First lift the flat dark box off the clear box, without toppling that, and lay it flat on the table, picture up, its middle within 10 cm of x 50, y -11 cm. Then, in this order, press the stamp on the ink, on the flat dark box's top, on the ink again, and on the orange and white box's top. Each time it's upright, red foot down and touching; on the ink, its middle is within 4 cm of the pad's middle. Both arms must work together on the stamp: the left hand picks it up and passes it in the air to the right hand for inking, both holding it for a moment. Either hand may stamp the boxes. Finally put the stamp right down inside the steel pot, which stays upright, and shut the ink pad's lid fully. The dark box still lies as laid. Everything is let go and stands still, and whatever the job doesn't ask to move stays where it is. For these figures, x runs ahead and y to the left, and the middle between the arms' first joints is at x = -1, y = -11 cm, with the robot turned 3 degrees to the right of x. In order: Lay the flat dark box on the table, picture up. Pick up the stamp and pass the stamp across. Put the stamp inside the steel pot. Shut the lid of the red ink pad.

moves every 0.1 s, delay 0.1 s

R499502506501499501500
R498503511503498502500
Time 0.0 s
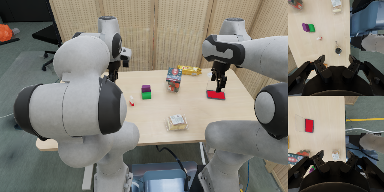C543 R589656436502600499499499400085e587571319 L463654437499600501497500400085e462571318

R496508525506495505500
R493514536508492507500
R492517534506493508500
R490521537505492509494
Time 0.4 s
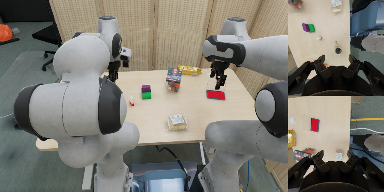C543 R589655443500600508503508400085e588570320 L463654437499600501497500400085e462571318

R489523541506491510494
R488523547507490511495
R491519538505492509500
R491519539505492509500
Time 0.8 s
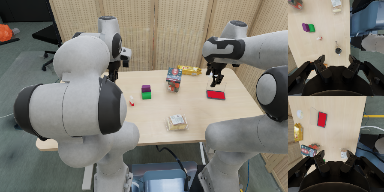C543 R587660454491598516510517402079e590567329 L463654437499600501497500400085e462571318

R490517543507491509500
R489518549509490510500
R492516540506493507500
R493519541507492508495
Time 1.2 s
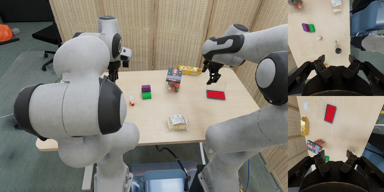C543 R584664465481595524516527405079e593565338 L463654437499600501497500400085e462571318

R492520544509490510495
R493518539509490509495
R496519535511489509500
R496519532513488510500
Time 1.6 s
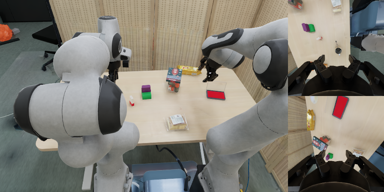C543 R582667475469590531521538410074e595563349 L463654437499600501497500400085e462571318

R496519527515487512500
R498519523516486512500
R500519521517486511495
R499518520517486511495
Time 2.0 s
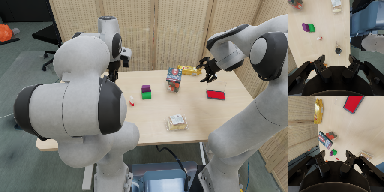C543 R580671482452578540526556421073e596563358 L463654437499600501497500400085e462571318

R498518520517485512493
R498518520517485512500
R499519521517486512500
R500520522517486512500
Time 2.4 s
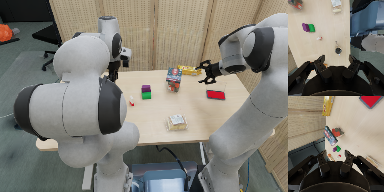C543 R579674485435561544527573437066e595564367 L463654437499600501497500400085e462571318

R500522522517486511500
R502523522517486511500
R503524521517486511494
R503525521517486512494
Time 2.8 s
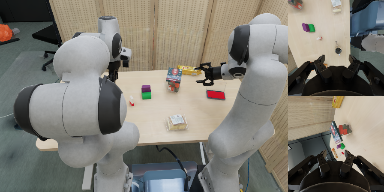C543 R577677488420543543523587456066e591568382 L463654437499600501497500400085e462571318

R503525521518486512493
R501526521518486513500
R500522517512490509500
R500521516511491508500
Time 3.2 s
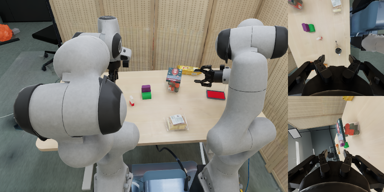C543 R577680492410524537515596475059e589577400 L463654437499600501497500400085e462571318

R499516515511492508500
R499512514512492509500
R501510512509494507500
R502512511509494507500
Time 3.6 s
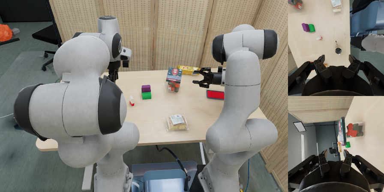C543 R577684494406513531509599486059e590586411 L463654437499600501497500400085e462571318

R501512511509494507500
R501511511509494507500
R501512510508495507500
R502511510507496506500
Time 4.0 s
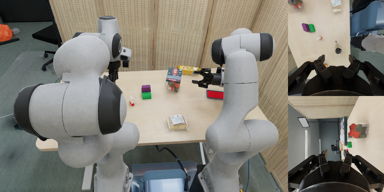C543 R576685496403506525504600494059e592592416 L463654437499600501497500400085e462571318

R502510508505497504500
R502507506504499503500
R501505505503499502500
R501503504502500502500
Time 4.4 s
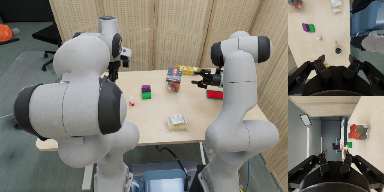C543 R576687497403502522502600498059e593596419 L463654437499600501497500400085e462571318

R501503504
R502504503
R502505502
R501504501
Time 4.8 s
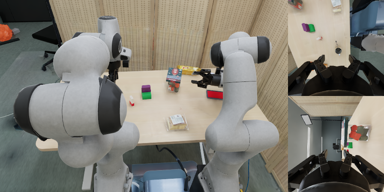C543 R577687498403501522501600499059e594597420 L463654437499600501497500400085e462571318

hold
hold
R499498501
R499497500
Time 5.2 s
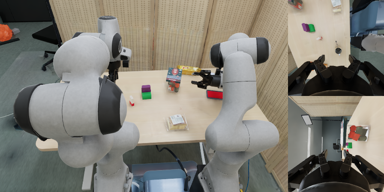C543 R577688498403500522500600499059e594598421 L463654437499600501497500400085e462571318

R500498500
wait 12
R498502500
R496505500
R491515503
R486524505
R481533508
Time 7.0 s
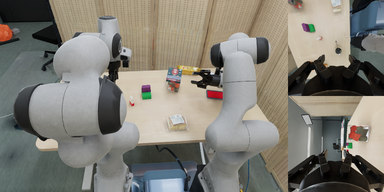C543 R576688499402500522500600500058e594599421 L463654437499600501497500400085e462571318

R478540509
R477537509
R477533510
R477524511
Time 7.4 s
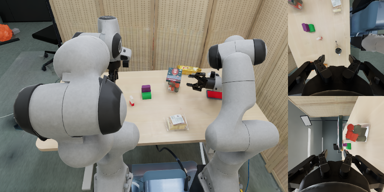C543 R569695500403499523499600498058e593601423 L463654437499600501497500400085e462571318

R477517511502499498500
R476513510502499498500
R476511510502499498500
R478511509
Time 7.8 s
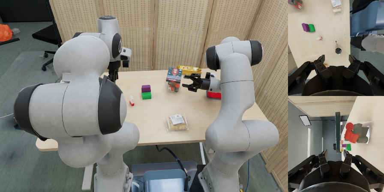C543 R563697502403499523498600498058e590603424 L463654437499600501497500400085e462571318

R480510508
R486510507
R490509506
R494509505502500498489
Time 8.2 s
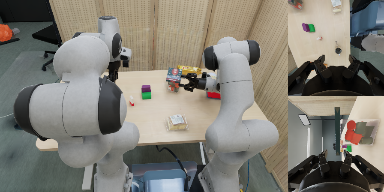C543 R557698503403499522498600498058e588603424 L463654437499600501497500400085e462571318

R496508505502500498489
R497508505502500498482
R497508504502500498492
R497509504502500498485
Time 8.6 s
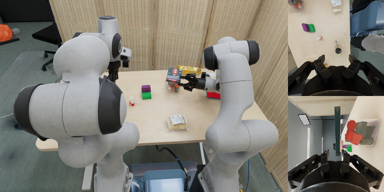C543 R557698503403499522498600498043e588603424 L463654437499600501497500400085e462571318

R496509504502500498492
R496508504501500499460
R497507503501500499468
R499506501501500500468
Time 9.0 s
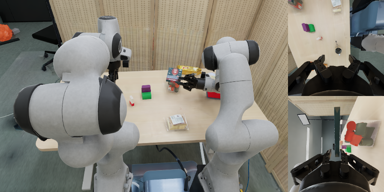C543 R556699504403500523500600499025e588603425 L463654437499600501497500400085e462571318

R500504501500500500481
R501501501500500501483
R501501500500500500483
R501498500500500500483
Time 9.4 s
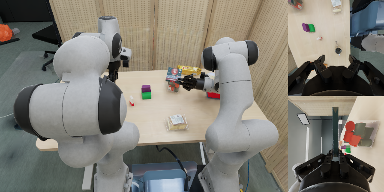C543 R556700504403500523500600500017e587604425 L463654437499600501497500400085e462571318

R501496500
R501489499
R501482499
R501475499
R501468499
R501467498
R501469497
R501476494
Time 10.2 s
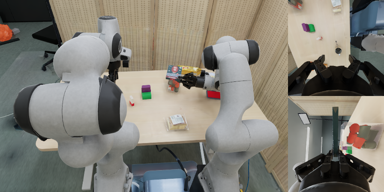C543 R556696506403499523500600502017e587603424 L463654437499600501497500400085e462571318

R501482492497500500490
R500486491496500500490
R500488490496499500490
R500487491497499500490
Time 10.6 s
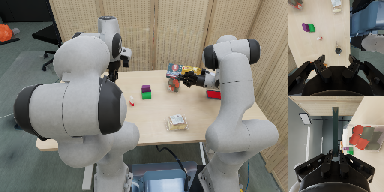C543 R556694507403499523500600502017e588601423 L463654437499600501497500400085e462571318

R500487491497499500490
R500488491
R500490492
R500494494
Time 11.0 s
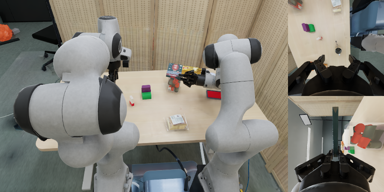C543 R556692506403499523499600500017e588600422 L463654437499600501497500400085e462571318

R500498497
R500502499
R500504500
R500504501
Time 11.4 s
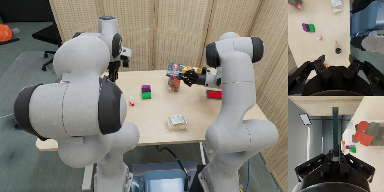C543 R556690504403500523499600499017e588597421 L463654437499600501497500400085e462571318

R500503501
R500503501
R500503501
R498502496500499498490 L500503503499501499500
R495501490500499497490 L501506506499503498500
R489497478500498494490 L502512513497506495500
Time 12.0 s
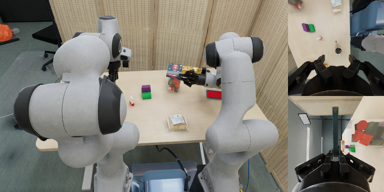C543 R556691504402501522500600499017e587597420 L463654437499600501496500400085e462571319

R484492466500497492490 L503519520495510493500
R483488464500497492490 L504521522494510492500
R482484459501497491490 L506525526493510491493
R482482456501497490490 L508526530492511490493
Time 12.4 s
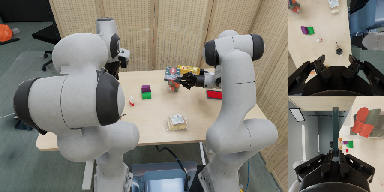C543 R552692496402509517508600496017e585592417 L462657440503600498489499401085e461569324

R481483453502497490490 L509527532492512489494
R485484461502498492490 L507522528493510491500
R484487459502498492490 L507523530493511490500
R484490457502497490490 L507525532493512489500
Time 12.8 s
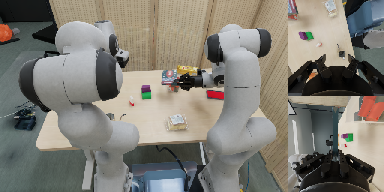C543 R546689485403519513518598495017e583583407 L464664446510599491478494403078e459565337

R483493455501496489490 L507526533493513489500
R482504459501496487490 L507531537491514488493
R483515464501496485490 L507535540490516487493
R487516473501497488490 L506531535491513489494
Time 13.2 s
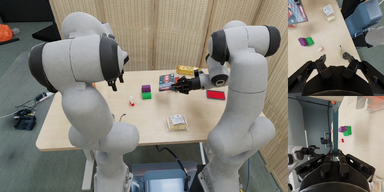C543 R541690474406532509531595495017e581576398 L465670453519597484464491407074e459563353

R491525483501498489490 L506530533491513490500
R493533491501498489490 L506527531491513490500
R495541495501498488490 L507526530491513489500
R496532498501498491490 L505518523493510491500
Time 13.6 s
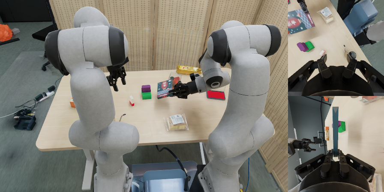C543 R539698469411544507544590495017e579574394 L466679462525593474452489413071e460565371

R496537499501498492490 L505523527492511490493
R496541502501498493490 L506526531491514488493
R496537504501498494490 L505524528492512489493
R495533507501499496490 L504530533491513489500
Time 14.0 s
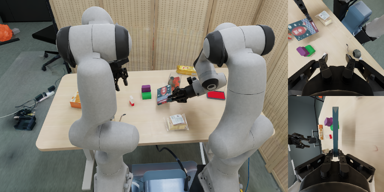C543 R538708466415552504552585495017e577576397 L468684468529589465441488420064e462569386

R495529509 L504534536490515487500
R495522510 L504528531491513488500
R495517510503501501490 L505531535491513487493
R495513510503501501490 L506533537491514486493
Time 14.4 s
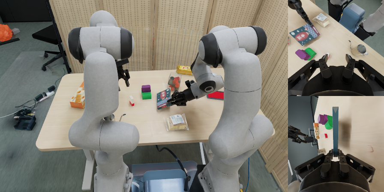C543 R538715466417556502555583495017e574579401 L468692475531584455429488430064e463578402

R495510510503502502490 L506527532492512488494
R495507510503502502516 L506530535491513487500
R495505510503502502516 L506532537491515486500
R495505510503502502516 L506527533492513487500
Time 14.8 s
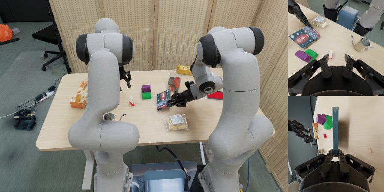C543 R538716466417556502556583496021e573580402 L469699483532577444419491441057e462592416

R496505509503502502508 L504529533492513488493
R496505509503502502500 L503529533492513488493
R498507506 L501524528494511489493
R501508505 L499521524495509492500
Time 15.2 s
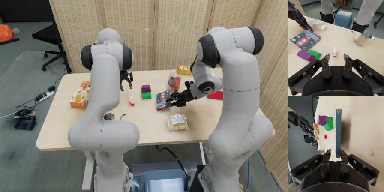C543 R537716467417555504555583497033e573581403 L472706491532568435412496452051e460609428

R506512503 L497515516497506495500
R510514502 L497508510498504497500
R514514501 L497503506499503498500
R516514501 L497500503499503498500
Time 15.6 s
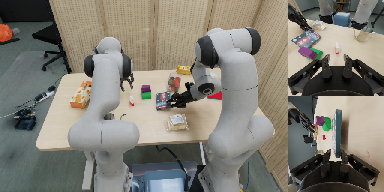C543 R539720468417556504556583497033e573583405 L472711495532565431410499456050e459622433

R518510501 L497500502499502498500
R518506501 L496501501
R516502500 L496504500
R514499499 L497505500
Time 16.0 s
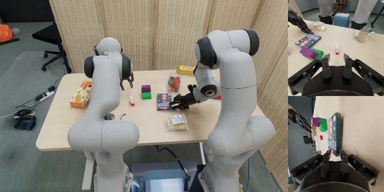C543 R544724468417555506555583497033e574585408 L472710496533564431410500457050e458624433

R512498498 L498503500
R512498497 L500501500
R513498496
R511498495498497500500 L501498500
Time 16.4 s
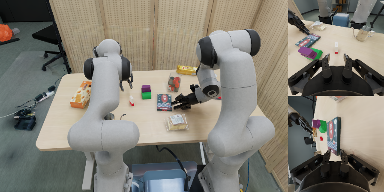C543 R547724469417555507555584497033e575586409 L471711496533564430409500458050e458626434

R511499494498497500500 L500498499
R511499493498497500500
R509499493498496500500
R508499493498496500500
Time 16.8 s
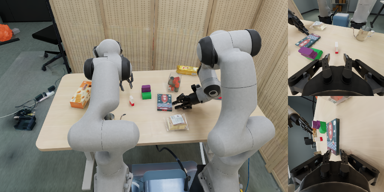C543 R548724469417555508555584496033e576586409 L471711496533564430409500458050e458627434

R506499493498496501500
R505499493498497501500
R505499493498497500500
R505500495
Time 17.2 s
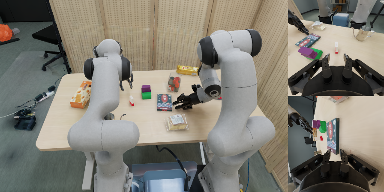C543 R549723468416554507554584497033e576586409 L471711496533564430409500458050e458627434

R503499497
hold
hold
hold
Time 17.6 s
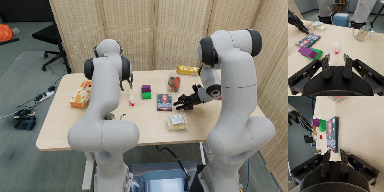C543 R550723467416555505555584497033e577586410 L471711496533564430409500458050e458626434

hold
hold
hold
hold
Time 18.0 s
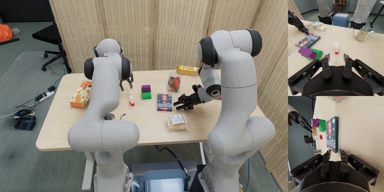C543 R550723467416555505555584497033e577586410 L471711496532564430409500458050e458626434

hold
hold
L500502501
L500502502
L500501502
L500501502
L500501502
L500501502
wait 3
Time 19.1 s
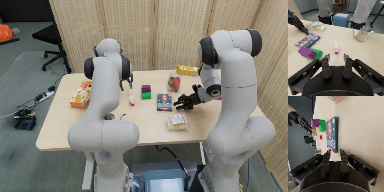C543 R550723468416555505554584496033e577586410 L471711496532564430409500458050e458625434

L502503498
L503505496
L506512489
L509517481
L512521474
L513521470500499499500
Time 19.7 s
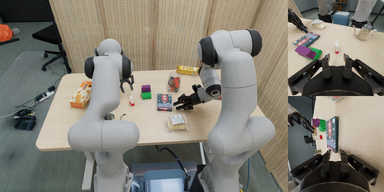C543 R550723467416555504554584496033e577586409 L473715494532564431409500458050e459624433

L510513474
L509510476500499499495
L508507479500499499495
L508506482
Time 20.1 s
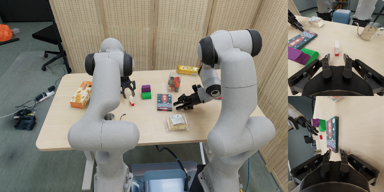C543 R550723467416555504554584496033e577586409 L475722488532565431410499457047e461619432

L507505486
L507504488
L506503490
L506503491
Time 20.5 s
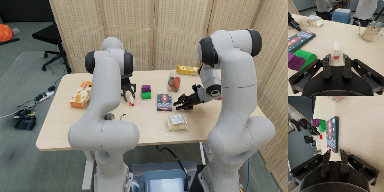C543 R550723467416555504554584496033e577586409 L476724484531565430410498457045e462616431

L507503491
L507502492
L507502493
L507502493
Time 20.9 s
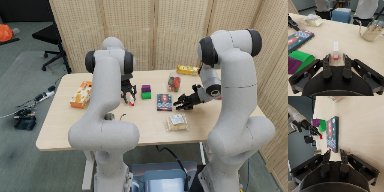C543 R550723467416555504554584496033e577586409 L477726482531565430409498458045e462615431

L506500495
L506499496
L506497498
L506497498
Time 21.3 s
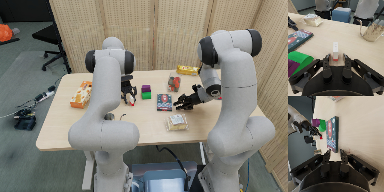C543 R550723467416555504555584496033e577586409 L477727481531565430409498458045e462615430

L506497499
L505497499
L505498499
L505498499
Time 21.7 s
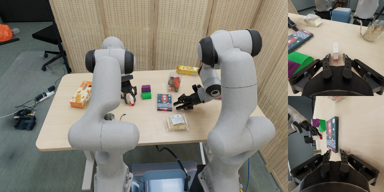C543 R550723468416555505555584496033e577586409 L477727481531565430409498458045e462614430

L504499500
L503499500
hold
hold
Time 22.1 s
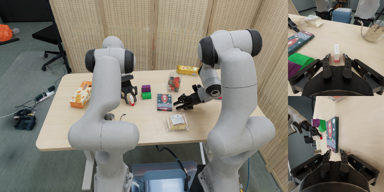C543 R550723468416555505555584496033e577586409 L479726480532565431410499457045e462613430

hold
hold
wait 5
R501497500499501500500 L500500501500501500460
R502493500497502500500 L499500502500501500460
